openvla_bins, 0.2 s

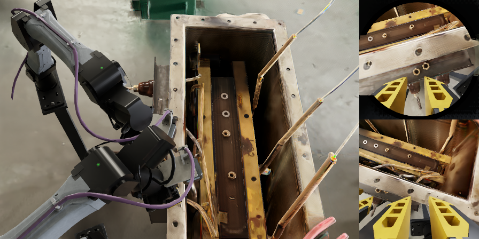R -13 153 826, 48 31 82, 32 81 -49, 28. L -63 60 944, 47 56 68, -27 83 -49, 29. Camera 1702, 0 -51 -86

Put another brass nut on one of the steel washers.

128 128 128 128 128 128 74 131 131 132 128 129 128 65
